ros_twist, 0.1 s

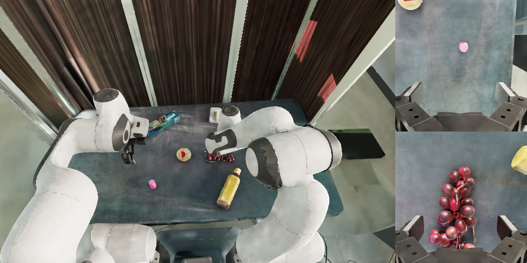R 480 -131 83, 0 -1 -100, -100 2 0, 85. L 331 253 323, 0 0 -100, -100 -3 0, 85. Camera -113 -12 1111, 57 1 -82, 2 -100 -1

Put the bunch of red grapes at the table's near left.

right_twist: {linear: {x: 0.003, y: 0.002, z: -0.103}, angular: {x: 0.00, y: 0.00, z: 0.00}}
right_gripper: {position: 0.085}
left_twist: {linear: {x: 0.000, y: 0.000, z: 0.000}, angular: {x: 0.00, y: 0.00, z: 0.00}}
left_gripper: {position: 0.085}
